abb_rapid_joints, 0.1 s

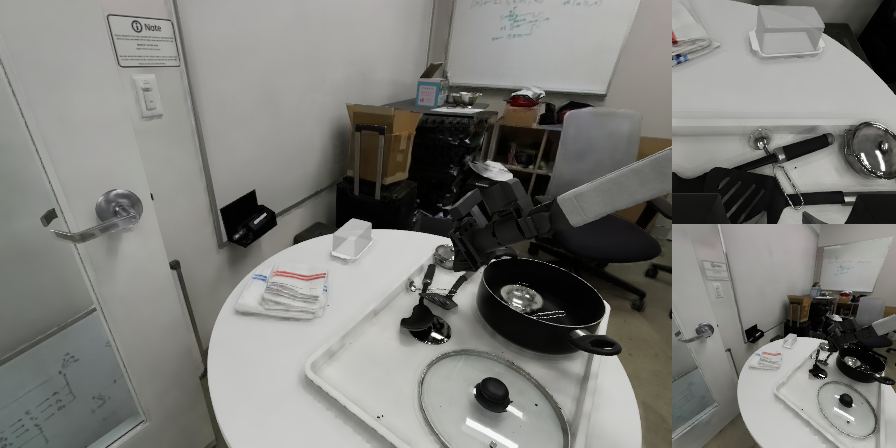R joints -8 144 99 3 0 -12, 596 -98 126, 74 -11 -66, 0 -99 16, 30. Camera 346 590 579, 62 -64 -46, -71 -70 1
MoveAbsJ [-8.3,144.5,99.4,3.4,0.4,-12.5], vmax, fine, tool0;
g_MoveTo 30.4;

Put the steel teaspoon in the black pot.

MoveAbsJ [-5.4,152.4,113.0,-0.9,6.7,-0.4], vmax, fine, tool0;
g_MoveTo 30.1;
